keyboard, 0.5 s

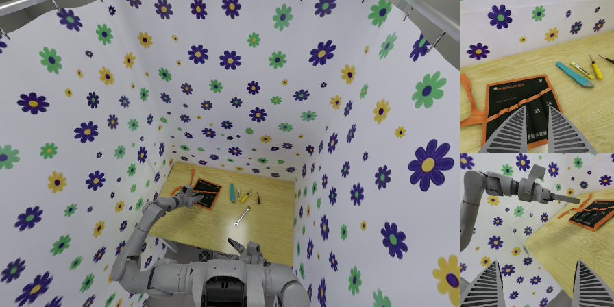R -50 1109 232, -86 30 43, 52 57 64, 119. L -214 1167 565, 44 72 54, 80 -4 -59, 33. Camera 1293, -1 79 62, 100 1 0

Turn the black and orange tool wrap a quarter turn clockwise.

L> d8 f19 w25 k13 q7 j8
